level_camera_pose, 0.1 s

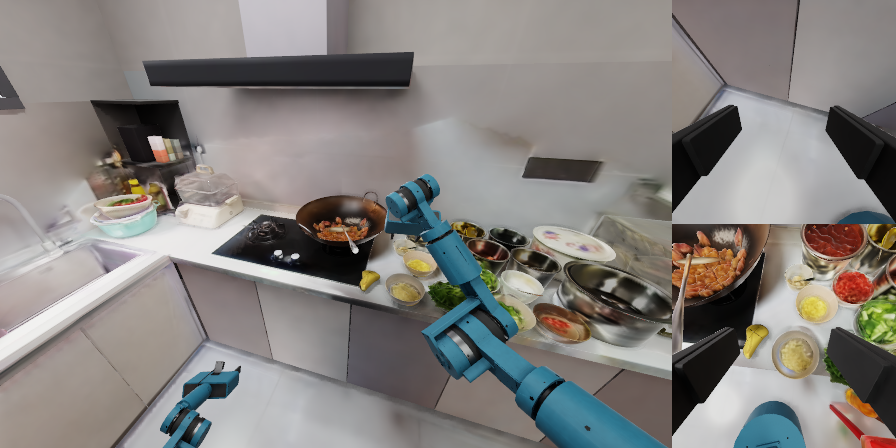R 232 419 645, 11 81 58, 98 0 -18, 72. L -404 920 474, 1 67 74, 100 -3 1, 72. Base. Camera 701, 0 50 87, 100 -1 0
R558605411511581558598500482072 L399730368501567574600497501072 B500500500

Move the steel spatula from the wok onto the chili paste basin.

B510497511
